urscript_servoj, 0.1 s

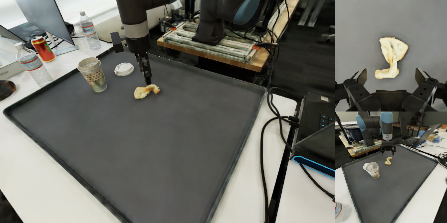R joints -198 -75 121 -136 -90 19, 500 -21 86, 0 1 -100, -60 -80 0, 85. Camera 874 370 454, -53 -43 -73, -57 82 -7
servoj([-3.4578, -1.3072, 2.1101, -2.3701, -1.5672, 0.3269])
rq_move(0)

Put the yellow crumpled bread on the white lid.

servoj([-3.4577, -1.3060, 2.1094, -2.3688, -1.5668, 0.3269])
rq_move(7)
